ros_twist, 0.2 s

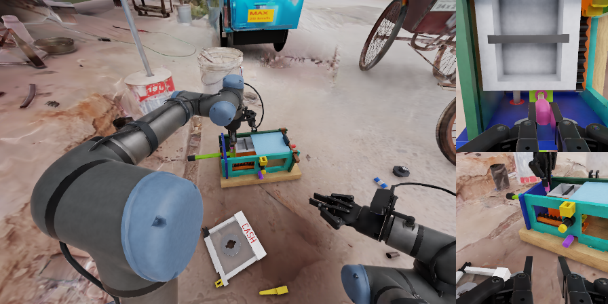R 338 -255 252, 60 70 -39, 70 -70 -17, 27. L 643 32 192, 1 2 -100, -99 -17 -1, 16. Camera 94 4 750, 66 6 -75, 6 -100 -3

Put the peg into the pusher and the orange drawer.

right_twist: {linear: {x: 0.000, y: 0.000, z: 0.000}, angular: {x: 0.00, y: 0.00, z: 0.00}}
right_gripper: {position: 0.027}
left_twist: {linear: {x: 0.001, y: -0.001, z: -0.014}, angular: {x: 0.00, y: 0.00, z: 0.00}}
left_gripper: {position: 0.000}
